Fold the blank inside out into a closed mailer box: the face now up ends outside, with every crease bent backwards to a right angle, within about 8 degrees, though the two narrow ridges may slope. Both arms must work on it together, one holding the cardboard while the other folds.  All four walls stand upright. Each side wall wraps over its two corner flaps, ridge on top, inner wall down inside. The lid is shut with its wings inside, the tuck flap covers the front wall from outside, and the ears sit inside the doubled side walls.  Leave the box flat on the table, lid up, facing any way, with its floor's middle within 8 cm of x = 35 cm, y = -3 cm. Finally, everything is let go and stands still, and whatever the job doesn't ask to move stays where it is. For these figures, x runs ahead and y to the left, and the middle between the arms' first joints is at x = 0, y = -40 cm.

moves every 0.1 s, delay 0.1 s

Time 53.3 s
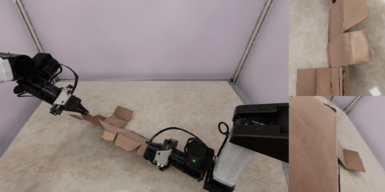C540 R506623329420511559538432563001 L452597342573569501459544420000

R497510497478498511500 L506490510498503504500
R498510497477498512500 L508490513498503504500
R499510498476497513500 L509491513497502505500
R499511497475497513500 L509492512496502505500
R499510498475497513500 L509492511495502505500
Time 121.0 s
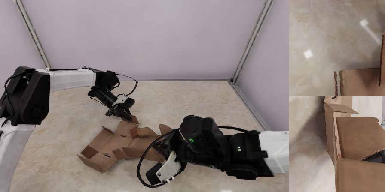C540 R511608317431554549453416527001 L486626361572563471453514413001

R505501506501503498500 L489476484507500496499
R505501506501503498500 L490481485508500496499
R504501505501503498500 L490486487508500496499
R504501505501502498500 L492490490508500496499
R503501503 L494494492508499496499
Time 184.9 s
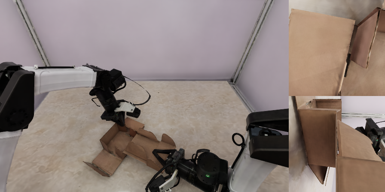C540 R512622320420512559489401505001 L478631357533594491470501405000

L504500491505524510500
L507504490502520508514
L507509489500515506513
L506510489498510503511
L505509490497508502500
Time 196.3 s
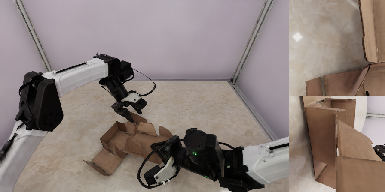C540 R510615321427539557466408519001 L493621356550580468436509424044

L493532486497503505486
L493524490499500504486
L496512495501497502477
L498501498504496500485
L498492499505492500484
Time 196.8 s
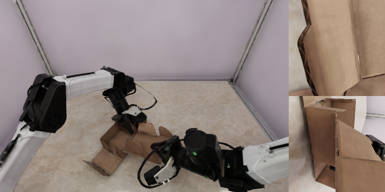C540 R510615321427539557466408519001 L491633350544580459434498425020

L498485499506489499492
L499484500506487499486
L499486501506486499491
L500489501505482499500
L499489499504479499500
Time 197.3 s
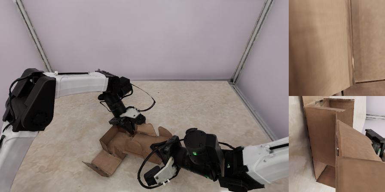C540 R510615320426539556467408520001 L489633348548581466444499417001

L498489498504476500500
L499488499504474500499
R502501502 L501489501504481500499
R502501502 L502490502503487500499
R502502502 L503491503503493500499
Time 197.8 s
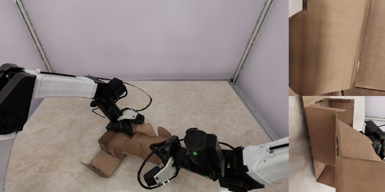C540 R509614320426538555467407519001 L488632346555581480465501406001

R502503501 L501492500502495500499
R501503499 L499492498501497501499
R500503498 L498492497501497501499
R500503498 L498492498501503501514
R500503499 L499493499501509501511
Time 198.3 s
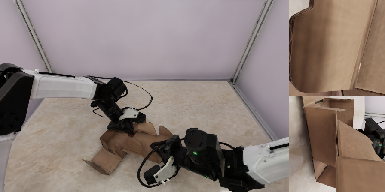C540 R510614321427537557468407519001 L489632347556581484469502405001

R500504499 L501495501500514500521
R498499499 L503497504502518499511
R497497500 L499491504499518498516
R497497500 L493485501496518499509
R497497500 L490480510496515498517
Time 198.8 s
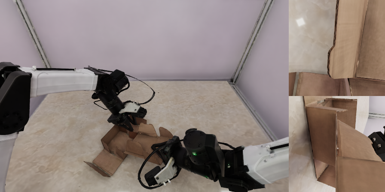C540 R510615321428540556465409520001 L490624349554582480459505409028

R497497500 L489478521497512497512
R498497500 L486491536499508499520
R498497500 L485505545499506501513
R498497500 L487515530497506502509
R498497501 L488519512496506503500
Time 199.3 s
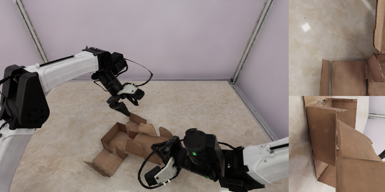C540 R510615321428540556465408520001 L489613364556581481452513413054

R499498501 L489519494494505503500
L493514493496505502500
L496513497498504501500
L497513498498504500500
L498512499498503500500
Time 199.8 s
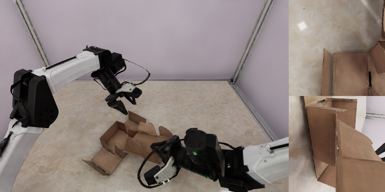C540 R510614321427538557466408519001 L487614365553582478450509414055

L498512500498502500500
L499510500
L500505501
hold
hold
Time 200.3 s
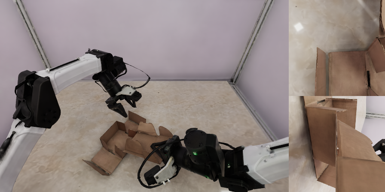C540 R510614321427538557466408519001 L486618364552582475448507415055

hold
hold
hold
L500502478498495501480
L500504455496490502480
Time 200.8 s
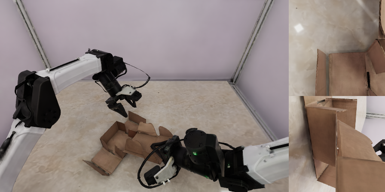C540 R510615321427538557466408519001 L486618364552581474448507415052

L502508450497488502481
L515495467507488497493
L525498491513489494500
L521514499511488495500
L516513507509491496489
